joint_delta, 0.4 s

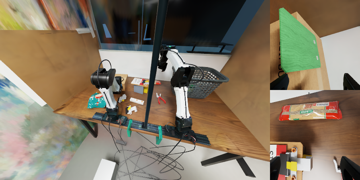R joints 22 128 147 -77 3 32, 487 -63 287, 51 13 -85, -11 -97 -22, 78. L joints 7 85 19 54 -45 -78, 321 416 169, 59 80 -15, 39 -12 91, 70. Camera -296 9 621, 76 17 -63, 22 -98 0

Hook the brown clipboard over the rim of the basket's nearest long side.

R556533486478495560499 L442596532549338341499
